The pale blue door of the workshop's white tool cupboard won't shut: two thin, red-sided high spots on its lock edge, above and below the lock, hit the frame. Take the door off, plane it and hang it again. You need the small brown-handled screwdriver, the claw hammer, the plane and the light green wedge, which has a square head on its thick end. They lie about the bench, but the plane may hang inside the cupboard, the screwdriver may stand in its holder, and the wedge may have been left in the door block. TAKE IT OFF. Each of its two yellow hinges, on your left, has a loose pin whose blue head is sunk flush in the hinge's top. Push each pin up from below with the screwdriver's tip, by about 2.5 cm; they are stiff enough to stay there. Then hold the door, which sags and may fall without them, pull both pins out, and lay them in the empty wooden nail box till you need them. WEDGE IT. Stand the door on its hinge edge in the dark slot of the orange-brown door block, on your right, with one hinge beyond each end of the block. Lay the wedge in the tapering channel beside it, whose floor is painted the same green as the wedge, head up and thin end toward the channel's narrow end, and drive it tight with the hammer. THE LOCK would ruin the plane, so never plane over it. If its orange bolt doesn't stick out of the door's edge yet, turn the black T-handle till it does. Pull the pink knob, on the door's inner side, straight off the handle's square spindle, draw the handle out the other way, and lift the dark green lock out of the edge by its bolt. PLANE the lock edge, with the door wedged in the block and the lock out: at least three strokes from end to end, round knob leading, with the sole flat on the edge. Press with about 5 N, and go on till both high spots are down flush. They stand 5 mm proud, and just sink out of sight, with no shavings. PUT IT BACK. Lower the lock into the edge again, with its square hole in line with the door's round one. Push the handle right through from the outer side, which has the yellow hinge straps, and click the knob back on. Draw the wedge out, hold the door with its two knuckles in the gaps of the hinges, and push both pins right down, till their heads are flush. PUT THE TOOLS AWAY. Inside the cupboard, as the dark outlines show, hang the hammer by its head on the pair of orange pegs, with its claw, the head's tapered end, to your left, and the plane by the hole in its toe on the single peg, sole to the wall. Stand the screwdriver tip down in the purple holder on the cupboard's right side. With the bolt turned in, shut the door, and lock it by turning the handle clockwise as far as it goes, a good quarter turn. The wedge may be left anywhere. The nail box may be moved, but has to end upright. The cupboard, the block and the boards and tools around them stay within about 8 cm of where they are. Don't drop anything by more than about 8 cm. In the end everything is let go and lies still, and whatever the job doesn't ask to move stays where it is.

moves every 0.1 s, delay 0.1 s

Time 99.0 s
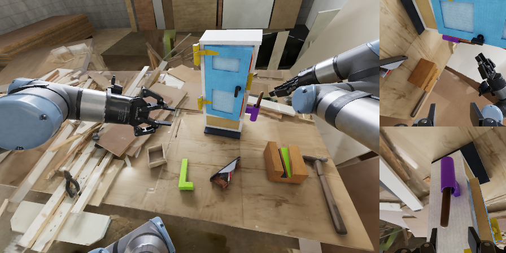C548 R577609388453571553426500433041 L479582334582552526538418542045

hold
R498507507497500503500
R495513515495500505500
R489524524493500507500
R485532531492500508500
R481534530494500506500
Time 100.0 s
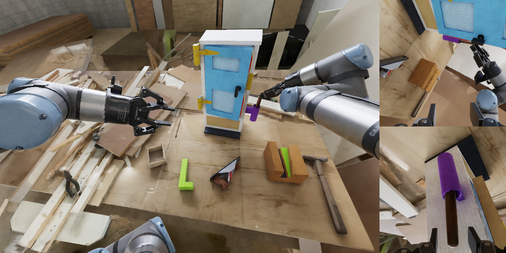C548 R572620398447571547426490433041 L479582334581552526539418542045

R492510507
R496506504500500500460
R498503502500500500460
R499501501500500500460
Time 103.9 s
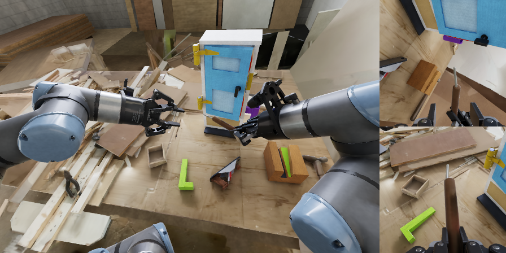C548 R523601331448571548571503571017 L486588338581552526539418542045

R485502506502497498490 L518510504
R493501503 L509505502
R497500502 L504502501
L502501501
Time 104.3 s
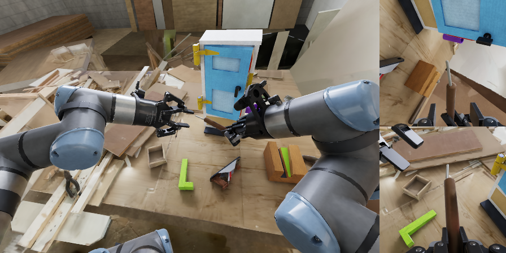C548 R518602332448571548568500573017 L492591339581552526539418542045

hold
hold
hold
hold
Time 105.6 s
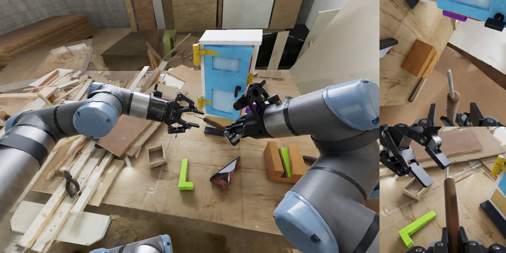C548 R517601333448571548568499574017 L501597343590544503539418543045

L518508502
L511505500
L506503500499500500460
L503502500499500500460
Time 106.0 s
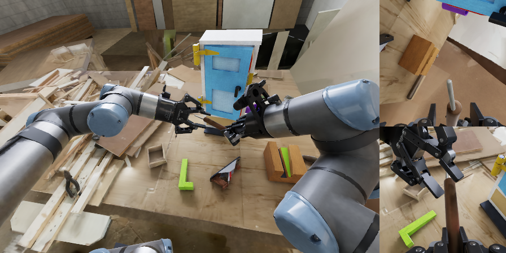C548 R517602333448571548568499574017 L506600344591542500538418543045

L502501500499500500460
hold
L501501500500500500466
L500500500500500500481
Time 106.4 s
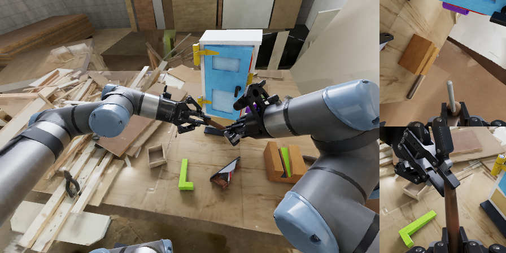C548 R517602333448571548568499574017 L507600344591542500538418543018

L500500500500500500482
L500500500500500500482
R499500500500500501524
R499500500500500501524
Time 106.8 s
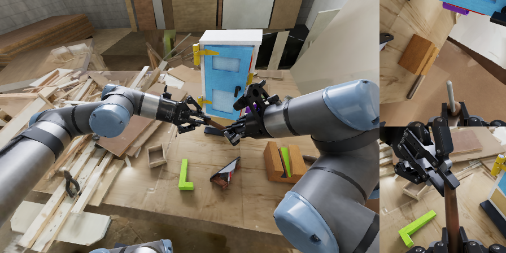C548 R517602333449571548568499573017 L507600344591542500538418543018

R499500500500500501524
R499500500500500500524
R506492494500500500520
R512484489
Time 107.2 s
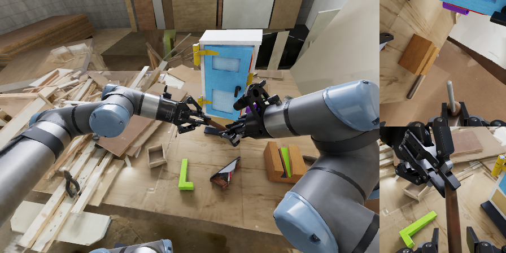C548 R517602333448571548568500574039 L507600344591542500538418543018

R528475484503502502500
R542467482506504505500
R549477491510507508500 L497507507507503502490
R553489501513509511500 L495514515513506503490
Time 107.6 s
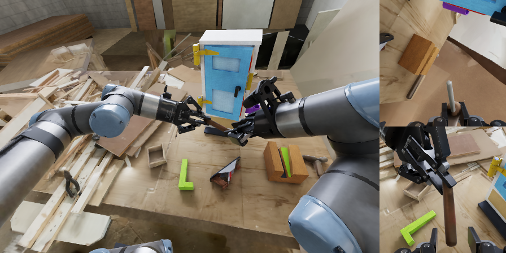C548 R522597330447569550569500573041 L507600344591542500538418543018

R552501511516510513500 L491528530526511506490
R550510517518511514500 L488539542536516509490
R549514521519512515500 L486548552544520511490
R549517522519512515500 L484554558549522513490
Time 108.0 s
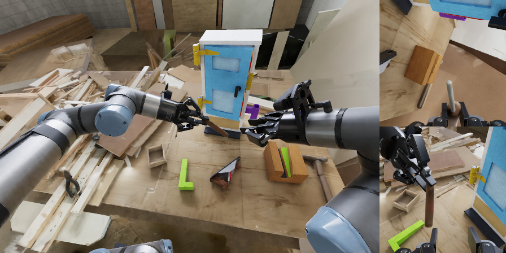C548 R534596332445556562574499567041 L505606350589546501545414525018

R549518523519512515500 L483557561551523513490
R549519523519512515500 L483558563552524514490
R543517520516511513500 L483558563553524514490
R538515516514509511500 L483558563553524514490
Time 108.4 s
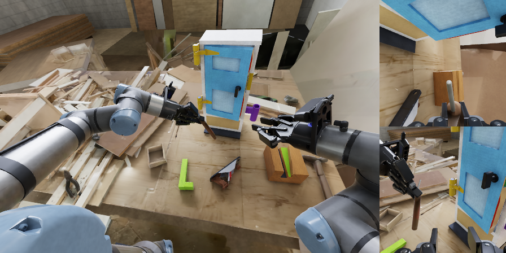C548 R546600338446538575581499559041 L501619364584554505554418480018

R527510511510506508500 L483558564553524514490
R517507506506504505500 L482559563553524514490
R510504503504502503500 L482559563553524514490
R505502502 L482559563553524514490
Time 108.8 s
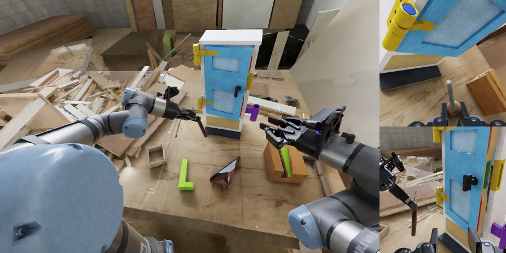C548 R553603341448527581584500554041 L497633379579560515554443438018

R503501501 L482559563553524514490
L482559563553524514490
L490556561548522513490
L498553560543519511490
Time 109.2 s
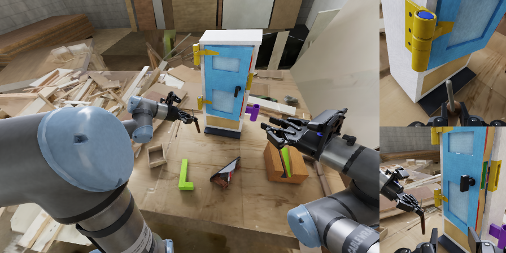C548 R554603341448525582584500554041 L493647394576560525543483411018

L507543548531514508490
L515533537520509505490
L514521523511505503490
L511512514506502502490
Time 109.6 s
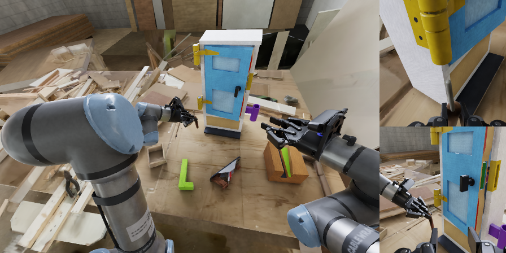C548 R554603341448525582584500553041 L493658406575557532531512406018

L507506507503501501490
L503502504
L502501502
hold
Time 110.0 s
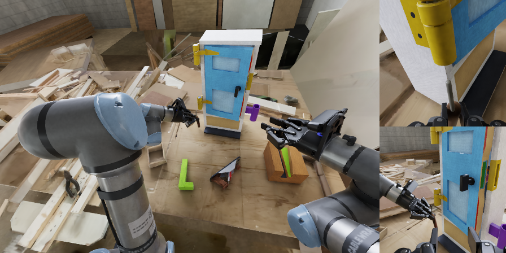C548 R554603341448526582585500553041 L495660408575557533530516406018

hold
hold
hold
hold
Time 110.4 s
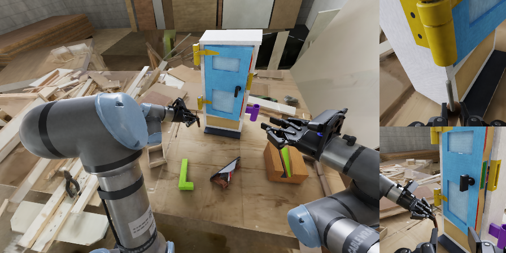C548 R554603341448525582584500553041 L496661409575557533530516406018

hold
L505499502
L511499504
L516498506
L520498507
L517498505
L512499504
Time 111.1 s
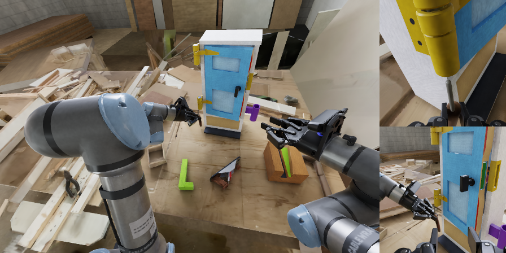C548 R554603341448525582584500554041 L499660410575557533530516406018

L507498502
L504497501
L502493500
L501490500
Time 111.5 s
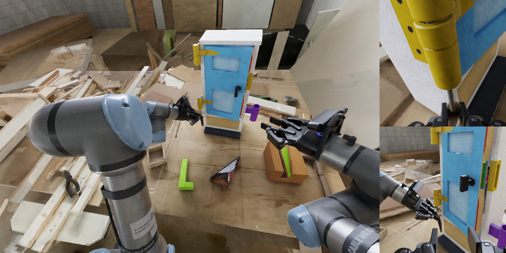C548 R554603341448525582584500554041 L501660411575557533530516406018

L501486500
L501483500
L501481500
L501479500
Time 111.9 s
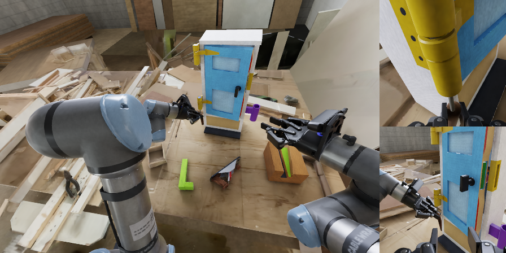C548 R554603341448525582584500554041 L501657411575557533530516406018

L500480500
L500482500
L500486500
L500490500
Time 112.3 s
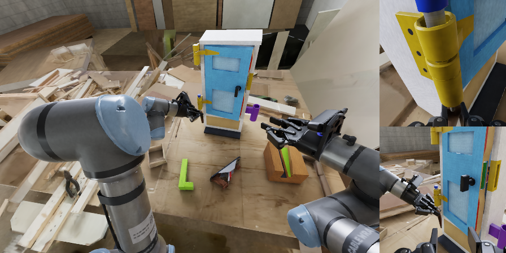C548 R554603341448525582584500554041 L501653411575557533530516406018

L500493500
L500495500
L500497500
L500498500
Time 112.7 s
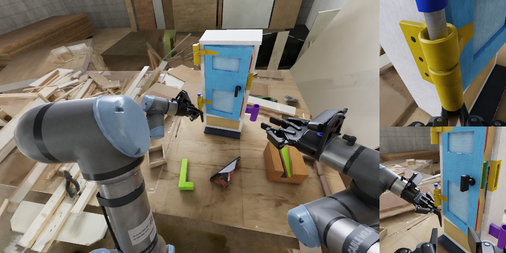C548 R554603341448525582584500554041 L501652411575557533530516406018

hold
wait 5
L500509500
L499519500
L499528500
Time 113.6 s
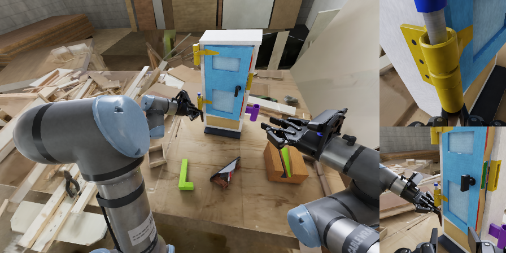C548 R554603341448525582584500554041 L502651411575557534530516406018

L499536499
L499530499
L499522499
L499514499
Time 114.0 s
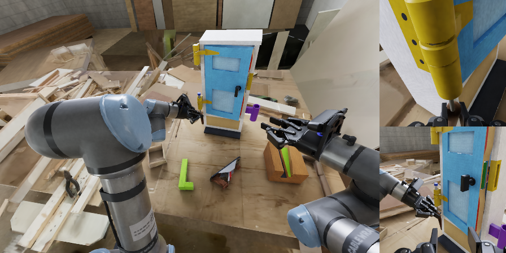C548 R554603341448525582584500554041 L502658411575556534530516406018

L499509499
L488505494
L477502489
L473477488
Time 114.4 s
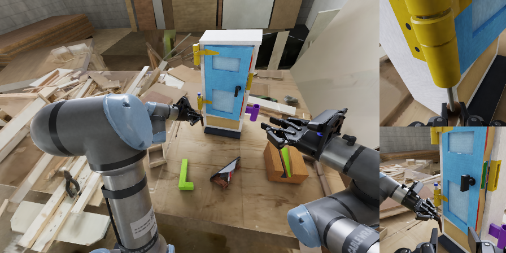C548 R554603341448525582584500554041 L501661410575557533530516406018

L473452487
L481428491
L488411494
L493402496
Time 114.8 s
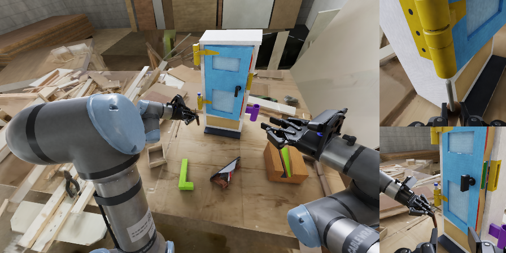C548 R554603341448525582584500554041 L495653407575557533530516406018

L497395498
L499393499
L500392499
L505395500
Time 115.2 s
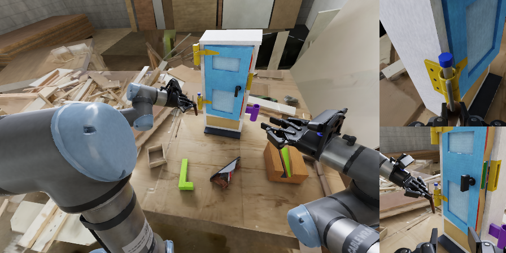C548 R554603341448525582584500554041 L493630407575557533530515406018

L509398502
L511412502
L513426503
L510448501
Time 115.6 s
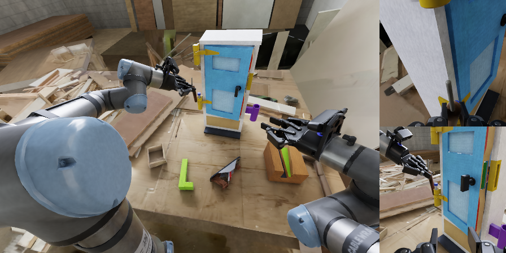C548 R554603341448525582584500554041 L495608408575557533530516406018

L507466500
L504479499
L503487498
L502491498
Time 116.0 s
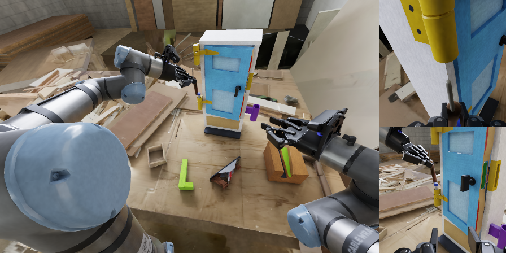C548 R554603341448525582584500554041 L496599409575557533530516406018

L501493498
L501496498
L500498499
hold
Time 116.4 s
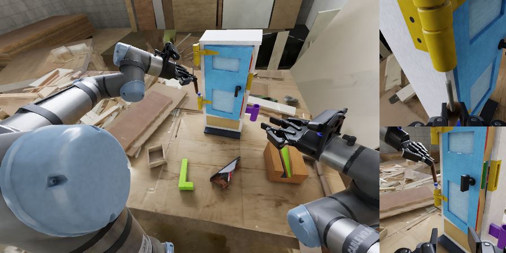C548 R554603341448525582584500554041 L497597408575557533530516406018

hold
hold
L500502501
L500502501
L500502501
L500502500
L500502500
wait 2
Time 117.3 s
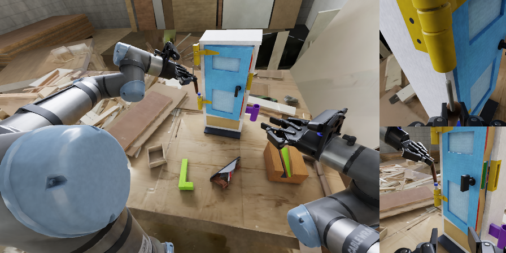C548 R554603341448525582584500554041 L497597408575557534530516406018

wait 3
L509500504500500499490
L518500507
L517500507
L515499506
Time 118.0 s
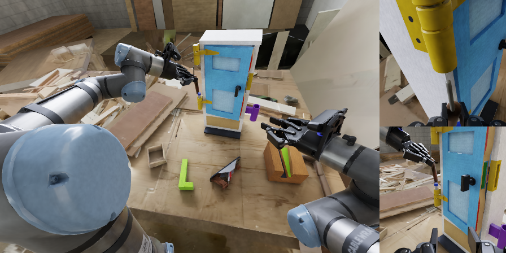C548 R554603341448525582584500554041 L498597409576556533530516406018

L509498504
L505496503
L502492502
L501489501
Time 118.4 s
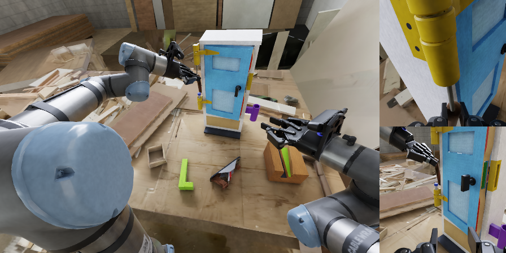C548 R554603341448525582584500554041 L501597410576556533530515406018

L501486500
L501483500
L501480500
L501478500
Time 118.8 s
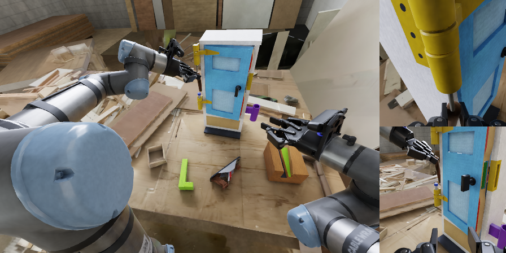C548 R554603341448525582584500554041 L501595410576556533530515406018

L501479500
L501480499
L501485499
L501489499
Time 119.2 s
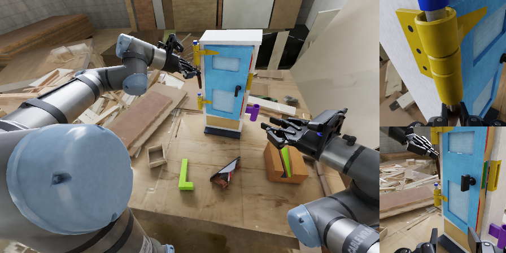C548 R554603341448525582584500554041 L501591410576556533530515406018

L501492500
L501495500
L500496500
L500498500
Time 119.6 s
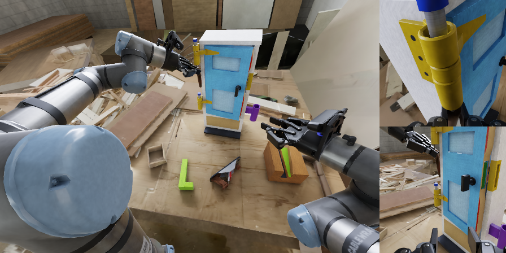C548 R554603341448525582584500554041 L501589410576556533530515406018

hold
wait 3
L500506500
L499512500
L499523500
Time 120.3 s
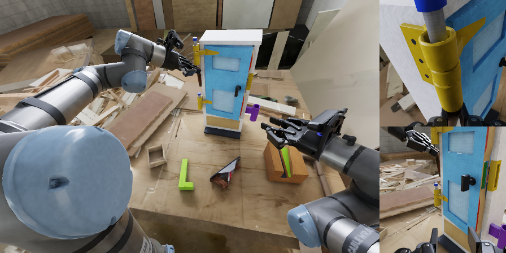C548 R554603341448525582584500554041 L502588410576556534530516406018

L499534500
L485542495
L471548489
R491495494496498497505 L465543473489496497490
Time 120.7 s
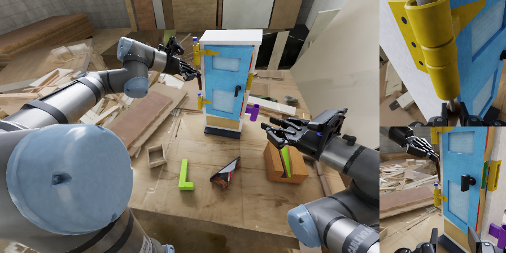C548 R554603341448525582584500554041 L501595410576556534530516406018

R482491488492496493505 L465537459479491495490
R464482477484491487505 L479524448467486492490
R449474468478487482505 L492514441458482489490
R438468460473483478500 L503506439453479488490
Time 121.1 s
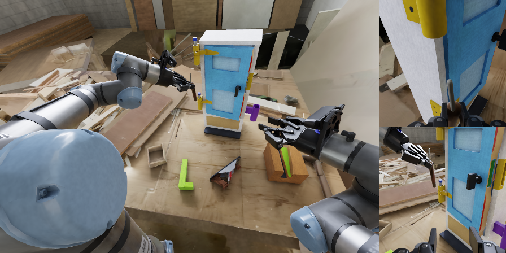C548 R550601339447533578583500556045 L493603402576558530536502407018

R432463453470481476500 L510501437450477488490
R438465454473482477500 L513499437449476488490
R444468457475484479500 L515498436448476488490
R460476466482488484500 L517497436448476487490
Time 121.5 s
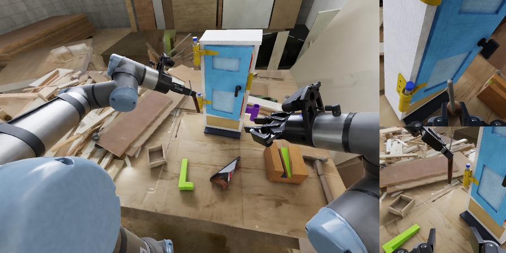C548 R535594331446557561574499567045 L495604387577560521550462422018

R476484477488492489500 L517496436447476487490
R487491486494495494500 L518496436447476487490
R494495493497498497500 L518496436447476487490
R497497497 L518496436447477487490
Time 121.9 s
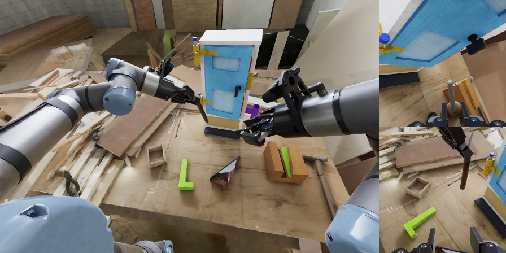C548 R527589324448570549569500573045 L499602372581558511556430457018

R499498499 L518496436447477487490
L517495436447477487490
L517495437447476487490
L515496445453479489490
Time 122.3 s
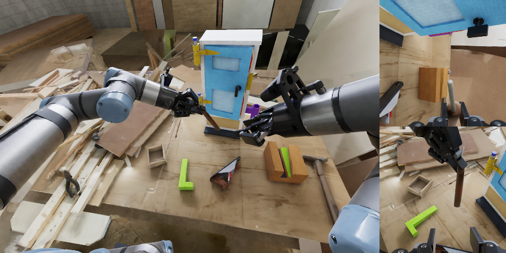C548 R527589323448571548568500573045 L504601357586551503551414502018

L513497453460482490490
L509498467472487493490
L505500479482492496490
L502500489490495498490
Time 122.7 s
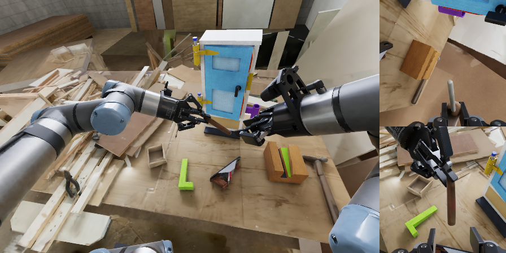C548 R527589323448571548568500573045 L507600345590544500541417538018

L501501495495498499490
L500501498497499499490
hold
hold
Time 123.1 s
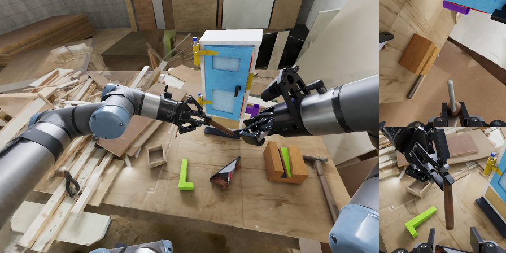C548 R527589324448571549568500573045 L508599343590543500539419544018

hold
hold
hold
hold
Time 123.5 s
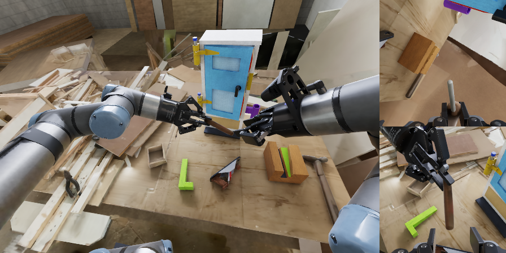C548 R527589324448571548568500573045 L507600343590543500538419545018

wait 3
R496505503
R493509506
R487517511
R483525516501500501500
R479530520
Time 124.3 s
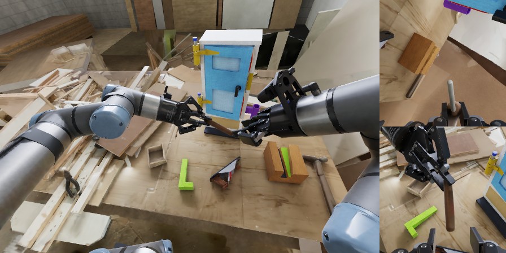C548 R526591325448571548568500573045 L507600343590543500538419545018

R477534522
R478531520501500501500
R481528518
R487519512
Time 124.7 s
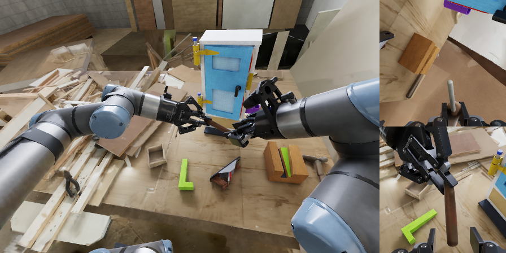C548 R520598330448570549568500573045 L507600343590543500538419545018

R492512508
R495507504501500501460
R498503502501499501460
R499502501501499501460
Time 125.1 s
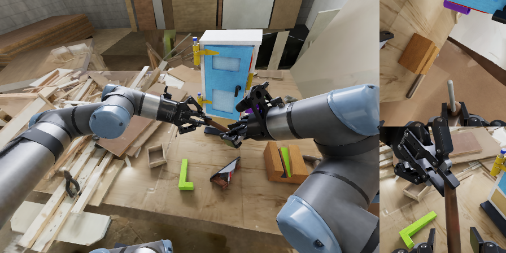C548 R518602332447570549568500573045 L507600343590543500538419545018

hold
R500500500500500500467
R500500500500500500482
R500500500500500500484
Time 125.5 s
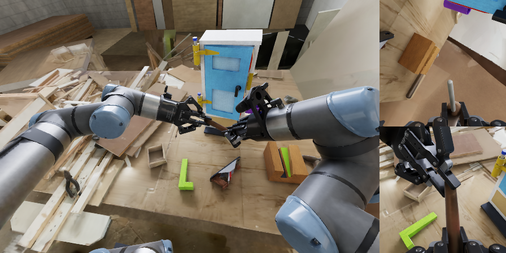C548 R518602332447569549568500574017 L507600343590543500538419545018

R500500500500500500484
R500500500500500500484 L500500500500500500522
L500500500500500500522
L500500500500500500522
